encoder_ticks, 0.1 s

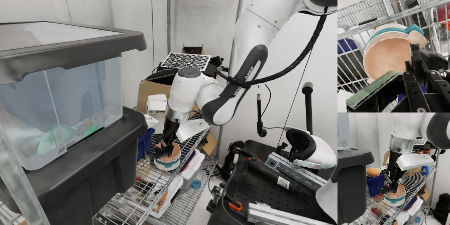R joints -15 28 21 -127 -48 163 60, 588 99 133, 26 -3 -96, 22 97 3, 15. Camera 219 621 650, 50 -72 -49, -82 -57 0
1879,2364,2285,606,1497,3908,2735,15

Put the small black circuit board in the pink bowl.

1839,2348,2297,585,1510,3929,2695,0
